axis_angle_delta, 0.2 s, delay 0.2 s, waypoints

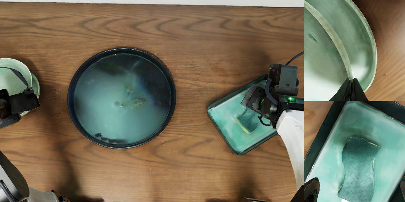R 317 -319 114, 36 -21 -91, -50 -86 0, 84. L 303 451 69, 31 19 -93, -85 -38 -36, 3. Camera 29 16 901, 35 0 -94, 2 -100 1

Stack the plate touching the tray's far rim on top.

right position: 0.0 0.0 0.0; rotation: 0.10 -0.26 0.96 0.7; gripper: 8.4
left position: -1.0 -1.0 -2.2; rotation: -0.80 0.60 -0.02 4.2; gripper: 0.0
